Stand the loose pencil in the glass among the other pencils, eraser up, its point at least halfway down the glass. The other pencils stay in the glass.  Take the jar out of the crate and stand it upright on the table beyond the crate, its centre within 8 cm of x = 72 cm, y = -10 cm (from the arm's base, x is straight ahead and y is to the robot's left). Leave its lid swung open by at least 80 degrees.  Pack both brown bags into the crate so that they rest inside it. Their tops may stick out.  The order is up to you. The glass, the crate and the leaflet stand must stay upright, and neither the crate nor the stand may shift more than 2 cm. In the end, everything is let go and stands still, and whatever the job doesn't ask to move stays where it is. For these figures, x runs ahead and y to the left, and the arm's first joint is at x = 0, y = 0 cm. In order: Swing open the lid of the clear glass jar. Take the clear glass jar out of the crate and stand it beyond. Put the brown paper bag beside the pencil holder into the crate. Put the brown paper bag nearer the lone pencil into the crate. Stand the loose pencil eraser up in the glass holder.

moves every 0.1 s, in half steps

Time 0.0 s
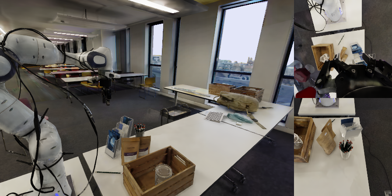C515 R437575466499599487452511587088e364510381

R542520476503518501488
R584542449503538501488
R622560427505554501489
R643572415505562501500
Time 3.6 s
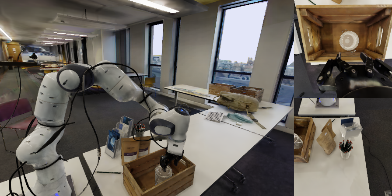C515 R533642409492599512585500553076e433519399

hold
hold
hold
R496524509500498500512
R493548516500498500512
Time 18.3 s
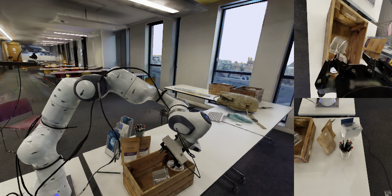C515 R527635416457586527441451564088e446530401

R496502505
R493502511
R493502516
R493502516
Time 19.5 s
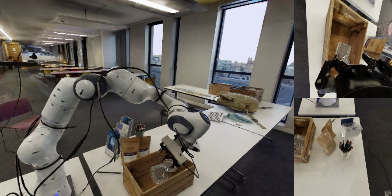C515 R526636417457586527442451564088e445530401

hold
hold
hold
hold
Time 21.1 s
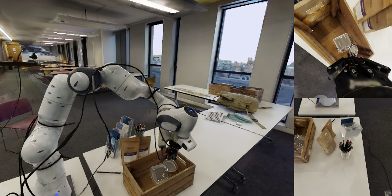C515 R534638425484595528516475595001e437524406

R511504524473582502500
R513504523473580502500
R514506520470580501500
R514506517469580502500
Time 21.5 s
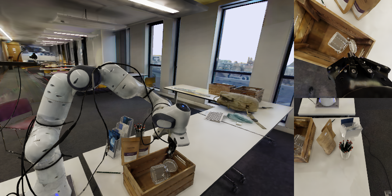C515 R537639430494597522556485582001e434522410

R514508513469576502500
R514508513469574502500
R513520506470566501500
R514532504470560501500
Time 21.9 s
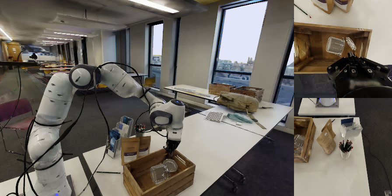C515 R539640434499599512583494555001e432523414

R511552496475546501500
R511564491478536501500
R509570488480524502500
R508570486482516501500
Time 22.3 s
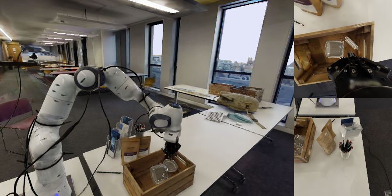C515 R539648434500600505593498538001e434526419

R509566488487508501500
R508560491488502500500
R507554496491498501500
R505550501493498500500
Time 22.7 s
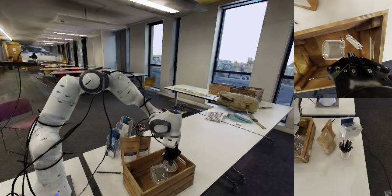C515 R539656432500600501594499534001e437529421

R501542509
R496536514
R491526517
R488520519
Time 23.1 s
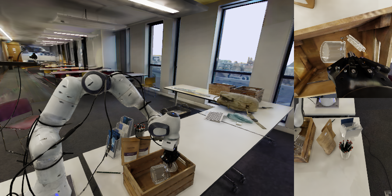C515 R538661433500600500594499534001e438531423

R484514521
R481512520
R477508516
R473506509
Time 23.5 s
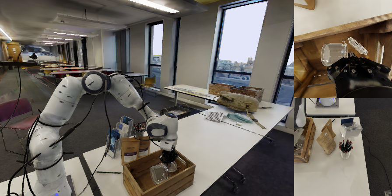C515 R535662434501600500594499534001e438530424

R467502498501496502500
R459500489
R453496483499494503500
R451494480499492503500
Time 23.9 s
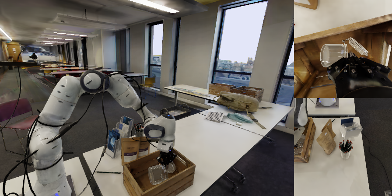C515 R532663432501600500594499533001e436529423

R449494476499490503500
R450492473499488503500
R451492471499488503500
R452492468499488503500
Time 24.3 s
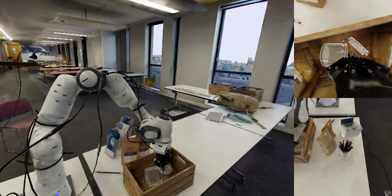C515 R526663429501600500594499534001e433526421

R452492468498488501500
R452492468498488501500
R452492468498488501500
R454492469497488502500
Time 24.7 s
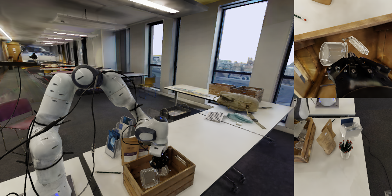C515 R520664425501600501593499535001e431523418

R457490469497488502500
R461490472497488502500
R468490477497488502500
R476490482497488502500
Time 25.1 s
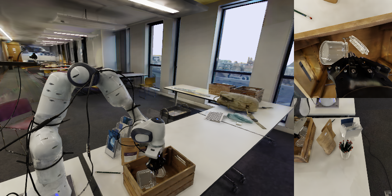C515 R515663422501600501593499536001e428521416

R484490488497490502500
R491492492497490502500
R495492491496490500500
R496492493496490500500
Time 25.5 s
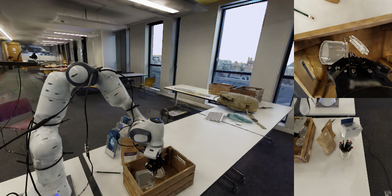C515 R514663421501600501593499536001e428520415

R496492493496490500500
R497494495497492502500
R498496497498494501500
hold
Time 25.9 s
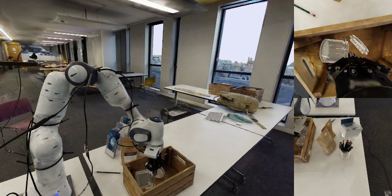C515 R514663420501600500592499540001e427519415

hold
hold
hold
hold
R511500512499474503540
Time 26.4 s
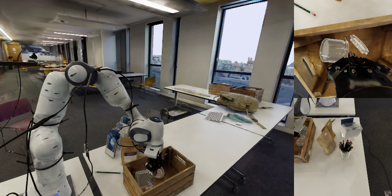C515 R514662420501600500591499542002e427519415

R525502523500448504540
R531502533500428504540
R535506537502420503540
R531512533499420503540
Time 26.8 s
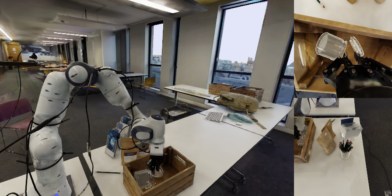C515 R516661424500600500571500570037e427520415

R525516532498424501540
R518518531498434501540
R515518533501442502535
R511518531501456502525
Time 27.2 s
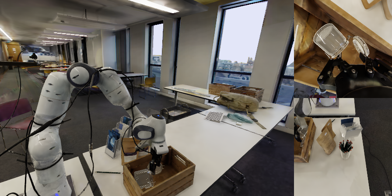C515 R516661426500600499544501590076e429520414

R509516527501466502515
R510516525501480502506
R512514521501488502500
R511514519
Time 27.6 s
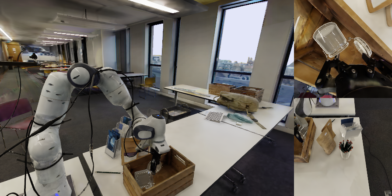C515 R516662427500600499534501594086e429520414

R511514519
R510514517
R510514517
R509514516
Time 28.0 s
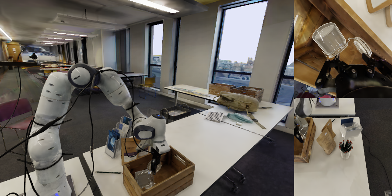C515 R517662428500600499533501595086e430521414

R507512512
R504508507
R502504503
hold
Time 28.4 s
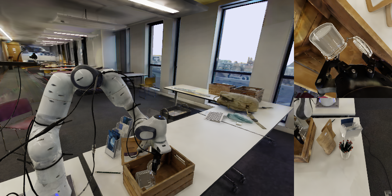C515 R518664430499600499532501595086e431522415

hold
R498496497
R498496497
R498496497
R498496497
R498496497
R499496498
R499496498
R497496499
R497496499
R497496499502502499460
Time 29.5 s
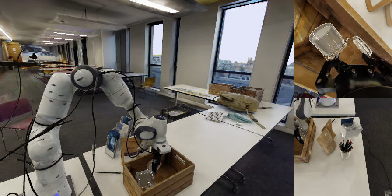C515 R518664430499600499533501594085e431522415

R497496499502500499460
R501482495498500501460
R506468490498500504471
R509456483492502509481
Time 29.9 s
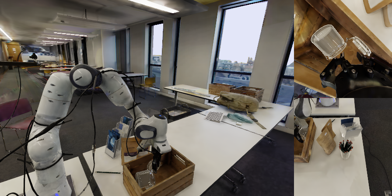C515 R517662429497600500534501594048e431521414

R515448482487502514492
R518450478479502524500
R518454478474502531500
R519462477467504540500
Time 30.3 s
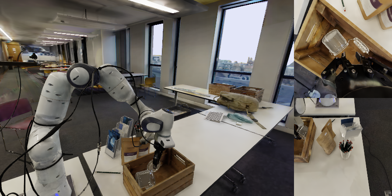C515 R516652427482598495535511593044e431521414

R524472477460504546500
R528486472455504549500
R533498469451504551500
R533514465450504554500
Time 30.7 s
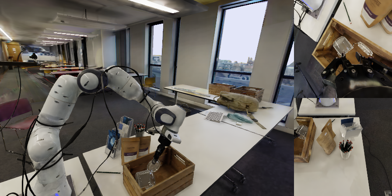C515 R513645425456588482532534588044e439529418

R533526460450504554500
R530540455452504553500
R528552452454504552500
R523558456460502544500
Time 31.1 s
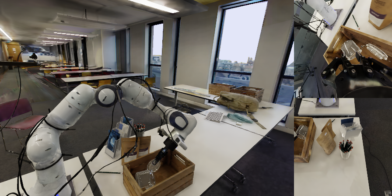C515 R511645419432567470522558578044e453548423

R521560460464500534500
R517558469472498523500
R514550476477496513500
R510544481484494505500
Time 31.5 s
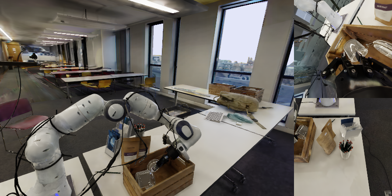C515 R510651415422552465514568572044e460565423

R504538484488494500500
R500536484491494496500
R494538482491494496500
R491542480491494496500
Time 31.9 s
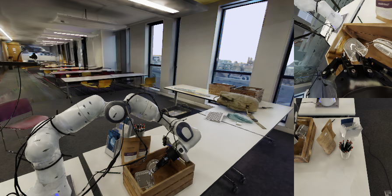C515 R510652414422551465513569571044e461566423

R488546479491494496500
R490540483493494495500
R494534485493494495500
R497528488492492493500
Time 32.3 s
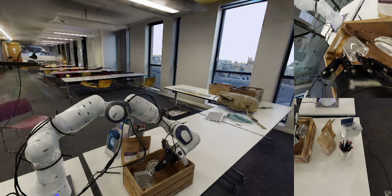C515 R507655413421550465512570571044e461566423

R502524492493492492500
R505522493493492492500
R508520493493492492500
R507522492493492492500
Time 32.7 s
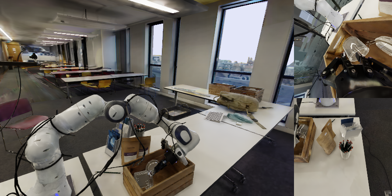C515 R507656412421550463512570570044e461566423

R506520494494494494500
R502514496497496495500
R501506497
hold
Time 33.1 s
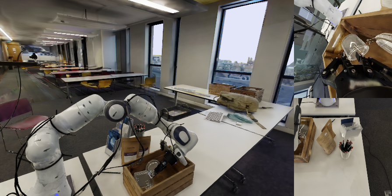C515 R508659412424551460512571569044e460565424

hold
hold
hold
hold
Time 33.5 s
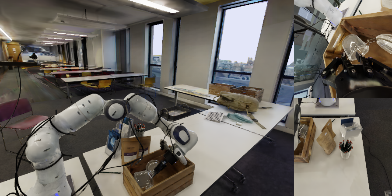C515 R508658412424551461512571569044e460564424

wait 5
R494502497
R485500495
R480500493
R478496494
R483492498
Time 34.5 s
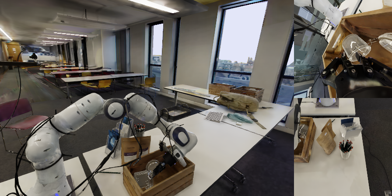C515 R506659410423551461513571569044e459563424

R488492500
R492492502
R495494503
R495494503
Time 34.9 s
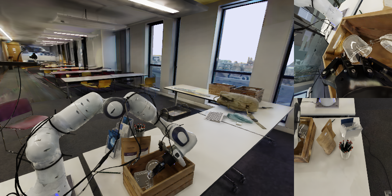C515 R505658410423551462513571569044e459561424

R495496503
R497496502
R498496501
hold
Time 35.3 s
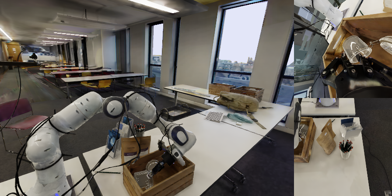C515 R504658411424551461512571569044e458561424

hold
hold
R502500499500500500460
R502500499500500500460
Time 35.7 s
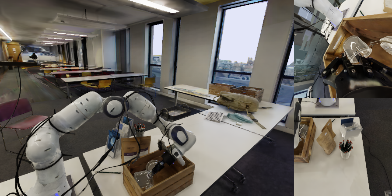C515 R504658411424552461512571569037e458560424

R507488496500500500460
R508476493498502501469
R510464494500502500479
R512458500503502498484
